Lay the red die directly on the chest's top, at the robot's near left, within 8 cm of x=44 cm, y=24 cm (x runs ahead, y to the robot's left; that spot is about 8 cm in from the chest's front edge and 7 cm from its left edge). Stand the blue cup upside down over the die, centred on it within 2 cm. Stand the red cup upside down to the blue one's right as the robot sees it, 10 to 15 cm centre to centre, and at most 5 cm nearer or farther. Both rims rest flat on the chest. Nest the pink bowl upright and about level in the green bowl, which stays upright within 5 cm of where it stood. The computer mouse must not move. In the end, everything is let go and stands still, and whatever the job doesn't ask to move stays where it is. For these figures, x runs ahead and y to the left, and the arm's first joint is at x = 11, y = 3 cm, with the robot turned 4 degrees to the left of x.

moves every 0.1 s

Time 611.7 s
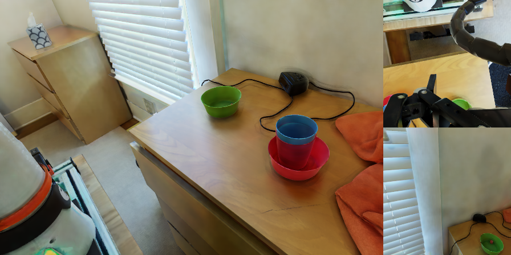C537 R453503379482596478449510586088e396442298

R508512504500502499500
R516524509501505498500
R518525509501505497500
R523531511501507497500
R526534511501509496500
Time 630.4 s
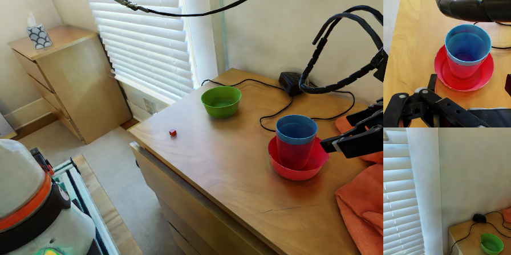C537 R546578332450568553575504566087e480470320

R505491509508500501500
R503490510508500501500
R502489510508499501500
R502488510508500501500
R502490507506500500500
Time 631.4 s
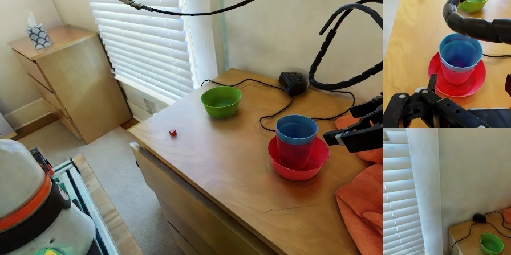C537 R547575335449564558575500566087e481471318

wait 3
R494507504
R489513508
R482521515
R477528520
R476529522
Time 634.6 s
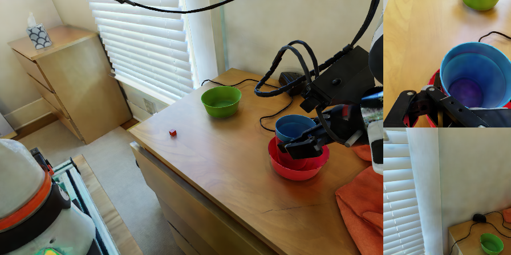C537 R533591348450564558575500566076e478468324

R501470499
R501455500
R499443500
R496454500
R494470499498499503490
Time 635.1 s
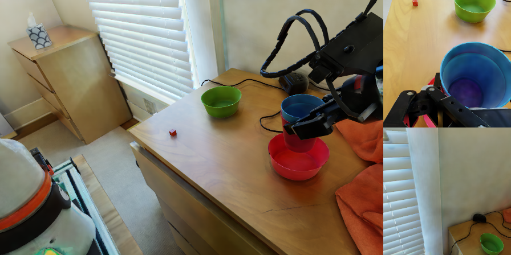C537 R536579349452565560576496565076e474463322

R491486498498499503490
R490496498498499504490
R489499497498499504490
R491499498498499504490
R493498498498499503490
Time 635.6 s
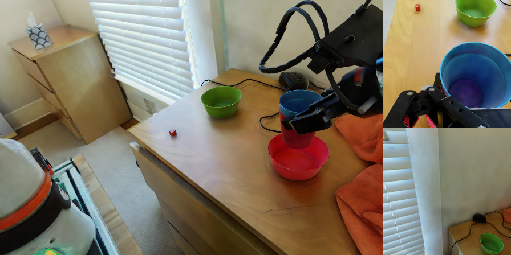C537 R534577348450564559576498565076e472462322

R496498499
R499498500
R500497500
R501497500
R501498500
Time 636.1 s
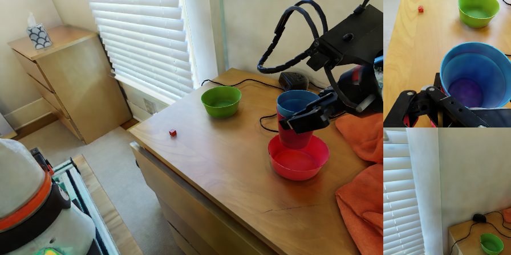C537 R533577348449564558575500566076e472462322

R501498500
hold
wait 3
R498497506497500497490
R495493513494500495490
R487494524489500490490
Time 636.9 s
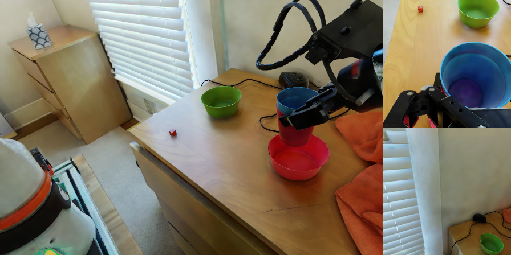C537 R533575350450566556575501566076e469460323

R480495533485500486490
R470498536482500483490
R464500535481501481490
R460503528481501480490
R459504523481501480490
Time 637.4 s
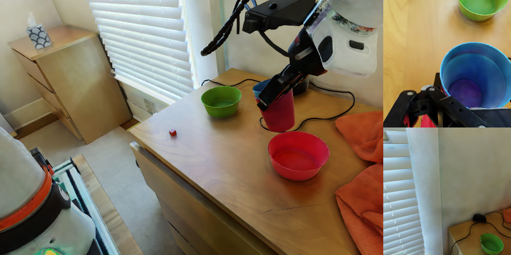C537 R525576362465586536574502567076e452449325

R458506517481501480490
R459507515481501480490
R460508512482501479490
R461508510482501479490
R461509507483501480490
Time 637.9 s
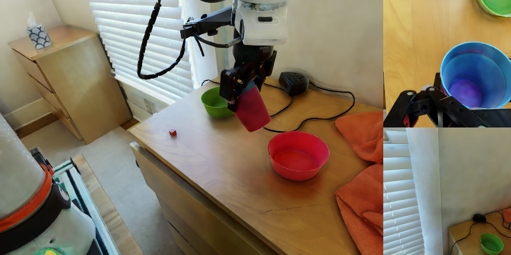C537 R512580368487599510575503566076e436442320

R461509506483501480490
R462511504484500480490
R463512502484500480490
R462515500484500481490
R463517499484500481490
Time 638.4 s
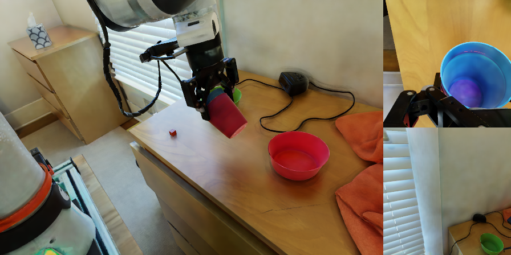C537 R498585368512598484575502566076e430440319

R463520496484500482490
R464523493483500483490
R468528491483500485490
R473532491484500486490
R482536494487500490490
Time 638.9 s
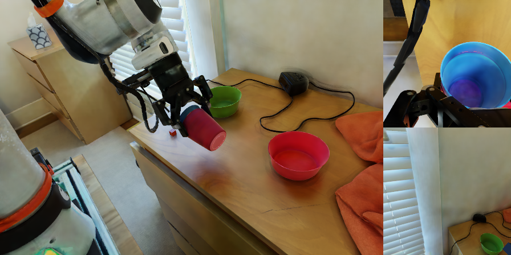C537 R486592364533587464575498566076e429441325

R489538497491500494490
R496534501494499498490
R501528505497499500490
R502520507
R501513507
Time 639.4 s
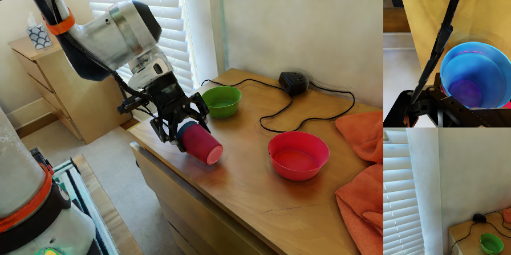C537 R484601362537583459576499565076e435445334

R500509507
R499507506
R499506506
R499506506
R498506505500499501514
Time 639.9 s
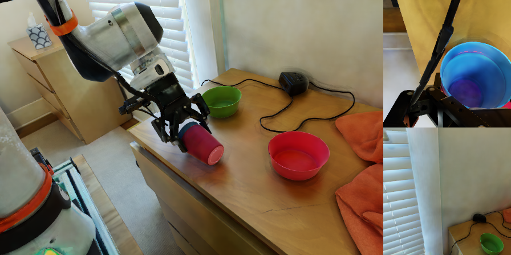C537 R485602362537583459576499565076e436445335

R498505505500499501512
R498504504500499501512
R498503502500499501508
R500499499504500504500
R502495497507500507500
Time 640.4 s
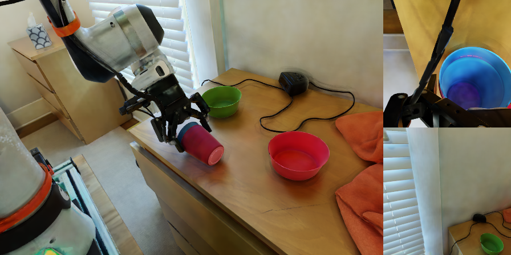C537 R484603364536584460575499566088e437446336

R504493494513500512500
R504491490517500516500
R503489487520501518500
R501488487521501518500
R499489488521500517500
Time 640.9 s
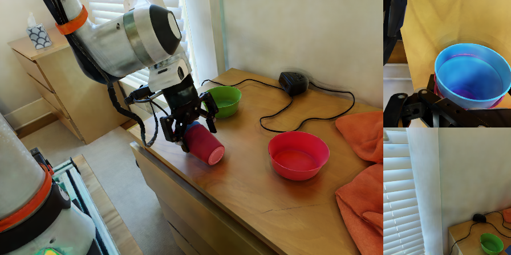C537 R486604364517596479575501566088e438444329

R498491489521500517500
R498492489521500517500
R499493488522499517500
R500493489523499517500
R500494489524499518500
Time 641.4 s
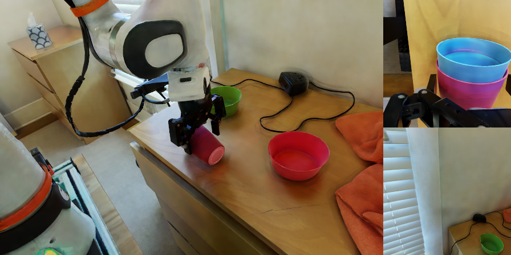C537 R487603362497600499576502565088e438443325

R500494490527499519500
R499494491528499521500
R501493496530499522500
R504493501531499522500
R508495502529500520500
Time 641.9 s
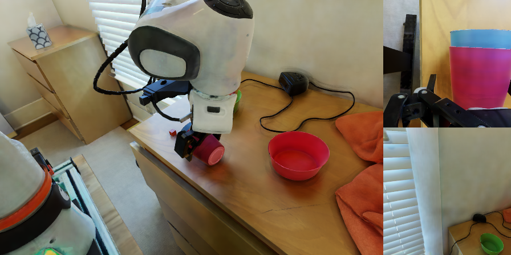C537 R486602358474593527575502566088e442444323

R509498501526500519500
R507500502524500519500
R506501503524500519500
R506501504524501518500
R506501504524502518500
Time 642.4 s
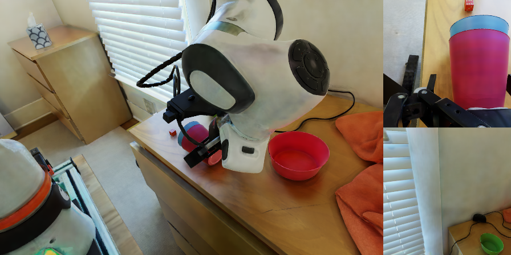C537 R487602358453573550574502567088e457450321

R506501504524502518500
R506500505524502518500
R506500506522502516500e547538496
R506499507519502515500e541537497
R506499507514502510500
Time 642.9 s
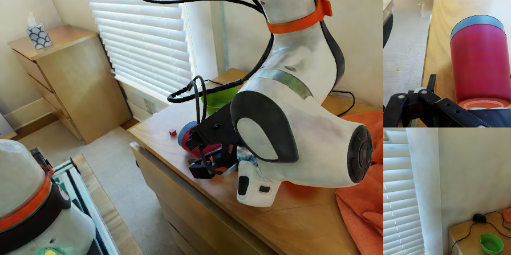C537 R486603358441549564574502567088e472461319

R506497507509502506500
R507494506506502502500
R506491505505503501500
R506489505504503500500
R505489504504503500500
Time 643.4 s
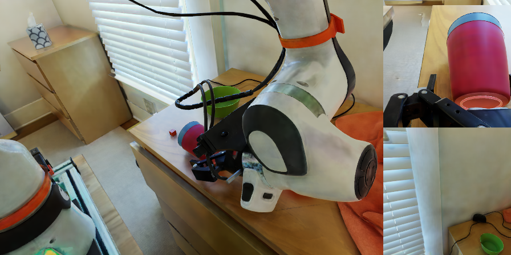C537 R487604359439544566574502567088e477466320

R504491502503502500500
R503493501
R502495500
R500497500
R499498500
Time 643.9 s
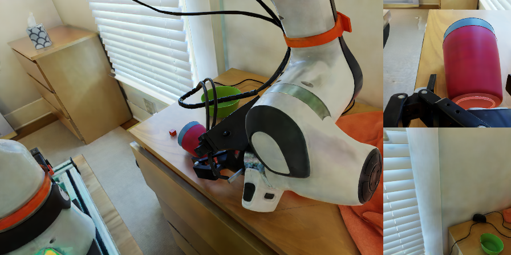C537 R488603359440542568575500566088e477465319

hold
hold
hold
R498500500
R498500500
R498500500
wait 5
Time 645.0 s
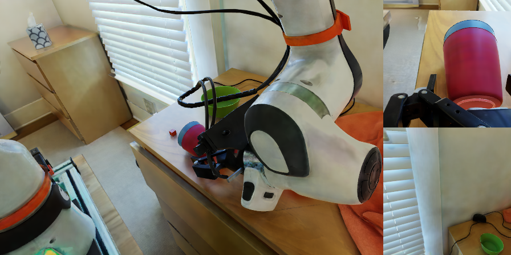C537 R488602359440542568575500566088e476465319

R500501500500500500460
R500501500500500500460
R500501500500500500460
R500501500500500500460
R500501500500500500460
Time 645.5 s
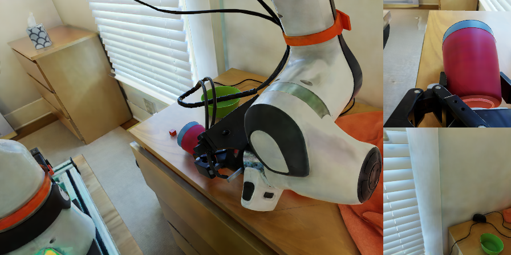C537 R488602359440542568575500566065e476465319

R500501500500500500460
R500501500500500500460
R500501500500500500460
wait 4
R498497502497500497490
R497492504495500495490
R495488506489500490490
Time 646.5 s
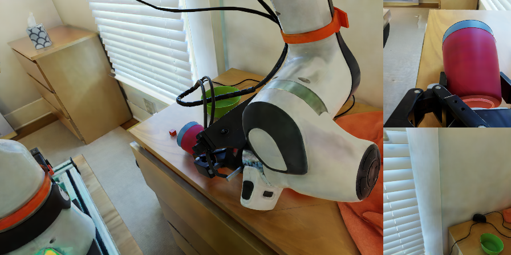C537 R487602359441544568575499566065e474463319

R493484508483500486490
R492481510479501484490
R490480511477501482490
R489479511477501481490
R487479510478501481490
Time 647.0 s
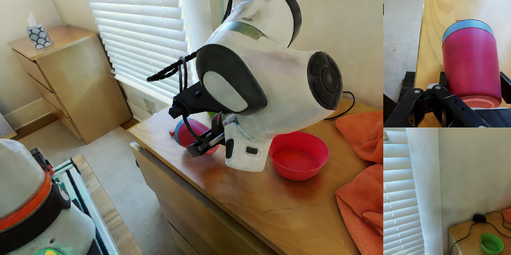C537 R486598363452569554575501566065e456450322

R486480509478501482490
R485481508478501482490
R485482508478501482490
R485482510478501481490
R484483511479500481490
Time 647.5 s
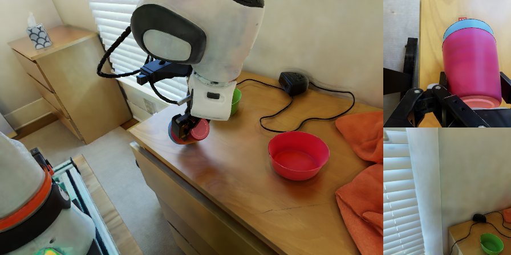C537 R481594367469590531575503566065e435441320

R485483513479500481490
R485485513480501481490
R485486514480501481490
R485488515481501481490
R486490516481501481490
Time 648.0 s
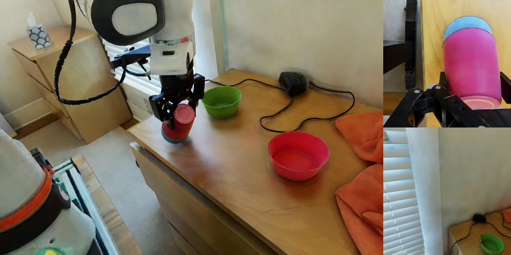C537 R475590373491599504575504566065e421439318

R488491516481501481490
R490492515480501481490
R495494510486502487490
R498493511487502489490
R501493511487502490490
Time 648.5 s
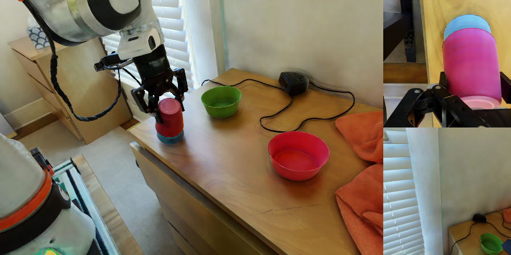C537 R469589377511598485576502565065e416439320

R501494512487501490490
R500496513490501493490
R500498513491501494490
R501499512491501494490
R500500513490501494490
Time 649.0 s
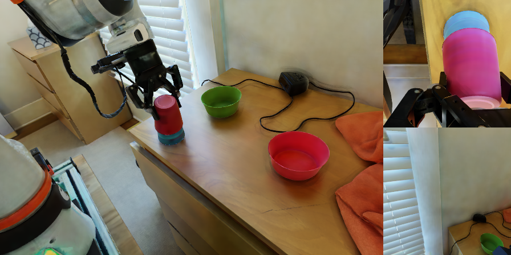C537 R468587378521594472576502565065e417440323

R499501515490501493490
R499501515492501495490
R501502514490501494490
R502502512488500492490
R502502511491500494490
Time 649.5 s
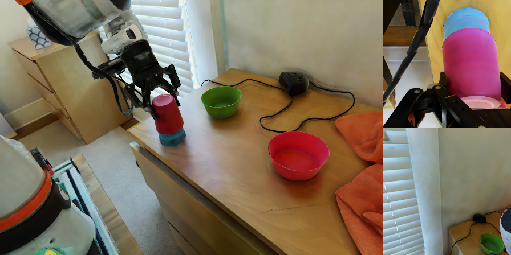C537 R467587379530587461577502564065e423441328

R500503512495500497490
R500502512
R502499510
R502498509
R502498509
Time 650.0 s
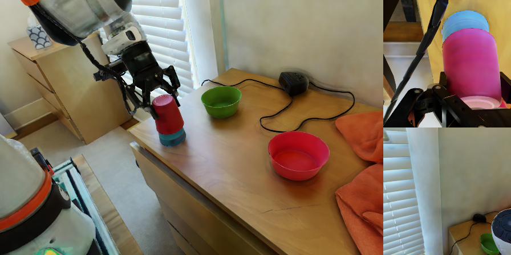C537 R467588380531586459577502564065e427442330

R501499508
R500500506
R499501503
hold
hold
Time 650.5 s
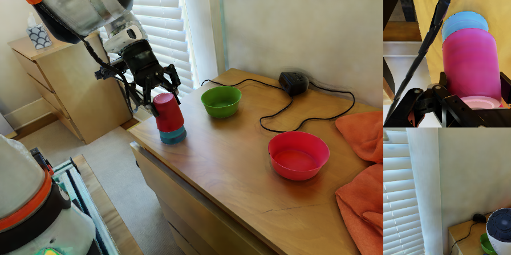C537 R467588382531585458577503564065e428443331

hold
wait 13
R500490499
R500481499
R499466499
R499454498
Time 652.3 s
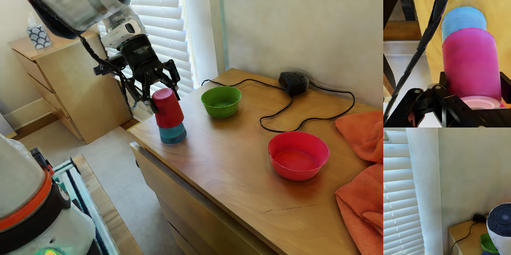C537 R468583383531585458578502563065e424442329

R499453498
R499456498
R501465495
R503473492
R510485484
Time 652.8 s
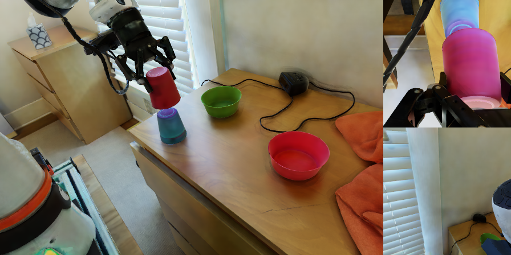C537 R468569382534584459577500564065e410440321

R516493479499500503490
R523500471499500504490
R529504467500500504490
R532506467501500504490
R536511467501499504490
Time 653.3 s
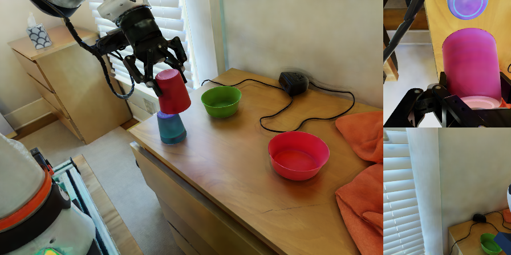C537 R477568372532584456578503562065e407440318

R537515467501498503490
R537518468501498503490
R530529474501498503490
R523539481501498503490
R517548487501499504490
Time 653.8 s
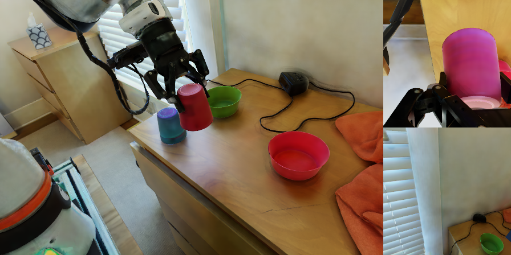C537 R488574361533584456577503564065e411439319

R510553494502500504490
R505552499502501504490
R502547503503501504490
R501540506503501504490
R502533507503501504490
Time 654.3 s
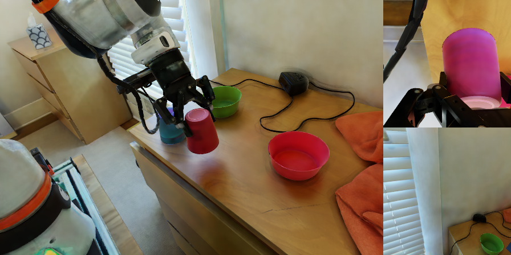C537 R489588358533584456576504565065e425440324

R504527508502501503490
R504524508502502503490
R504522507502502503490
R504521505502502503490
R505520504502502503490
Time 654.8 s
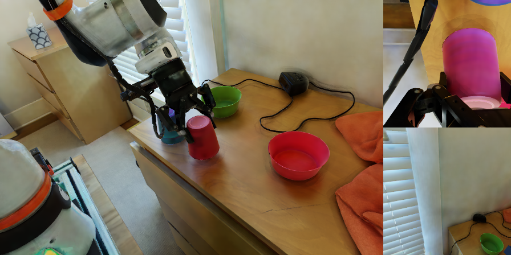C537 R489593359533584457576504564065e433442327

R505520504502501503490
R504517504502501503490
R504514504502501503490
R503512504502502503490
R504510504502502503490
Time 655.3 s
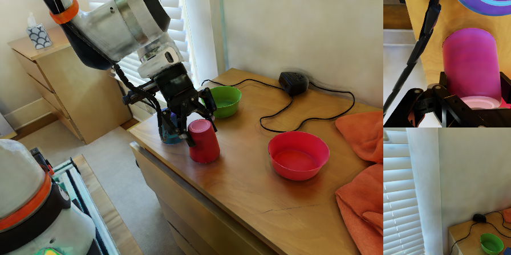C537 R489596359532584457576504564065e437443327

R504509503502501502490
R504509503502501502490
R503508503502501502490
R501507502502501502490
R500504502
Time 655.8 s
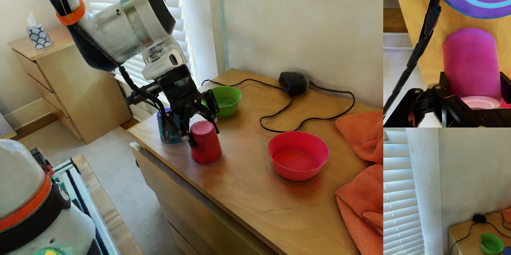C537 R490598360530585457577504564065e439444328

hold
hold
hold
hold
R498500500500500500518
R498499500500500500518
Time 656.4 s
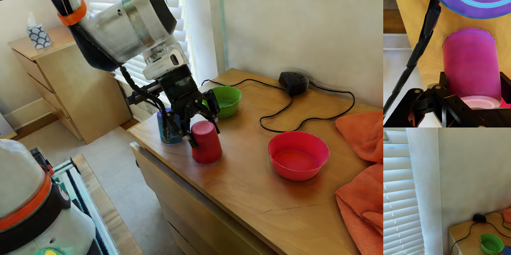C537 R490598360530586458577504563066e440444328

R498498500500500500518
R499497500500500500517
R494483505499500500510
R490470511
R489449519499498502500
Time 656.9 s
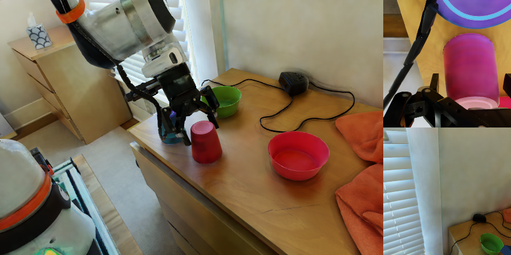C537 R488596363527587459578505563083e437443327

R490430524499495502500
R509433515498490504488
R525444505498486506488
R534461495498485508489
R539477489498485512486
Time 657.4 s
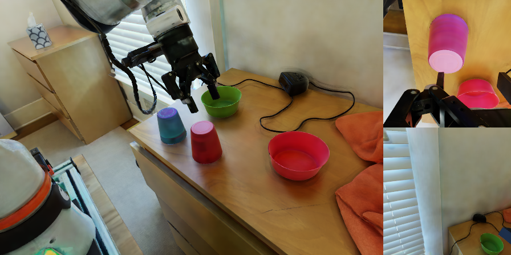C537 R494579369527589464568509572071e423440323

R542488489498485515486
R536494493499487514486
R537499496500486516480
R538503498501484517488
R532504500501486515489
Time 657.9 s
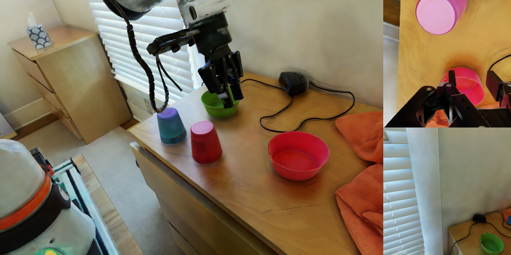C537 R510577365519593467552519583045e430441322

R536505499501486515489
R537506499501485516491
R532505501501486515492
R535507500500486516500
R534508499500487515500
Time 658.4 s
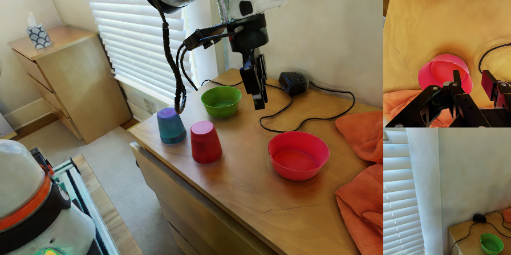C537 R524579363510595471533524591034e443444322

R533507499499487515500
R524505500499491513500
R519505501499492511500
R514505502499494510500
R511504502499494509500
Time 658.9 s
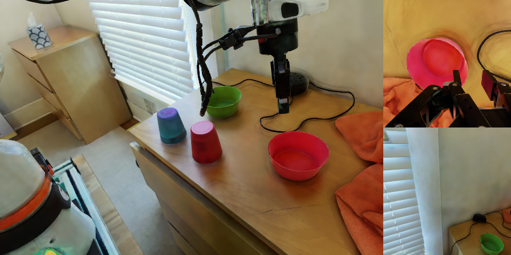C537 R534583361504596472520526594034e454449323

R509502501499495508500
R507501501500496507500
R505500501500497506500
R504499501499497506500
R503498501499497506500
